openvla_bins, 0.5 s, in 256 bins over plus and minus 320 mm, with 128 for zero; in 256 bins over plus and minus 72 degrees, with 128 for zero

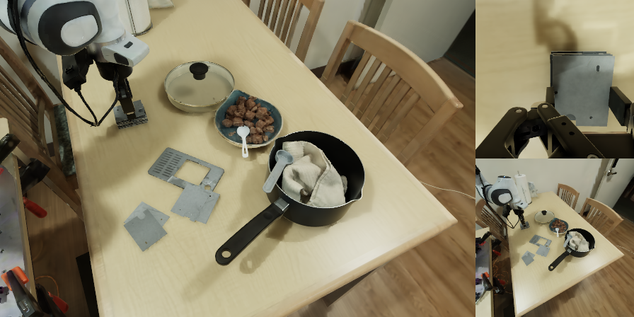R -287 -132 785, -4 62 79, -39 -74 56, 59. Camera 586, 4 -61 -79

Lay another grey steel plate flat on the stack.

128 130 129 128 128 128 255
